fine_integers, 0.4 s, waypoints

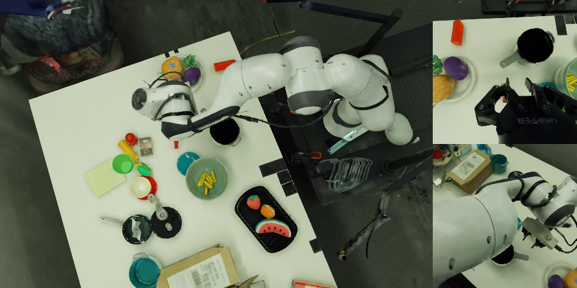R 585 -170 103, -41 8 -91, 7 100 5, 48. Camera 621 225 1452, -7 -20 -98, -95 33 0
58453,-16985,10254,-780,-27137,-906,4794

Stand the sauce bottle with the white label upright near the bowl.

63455,-17095,8769,10176,-24486,3304,5407
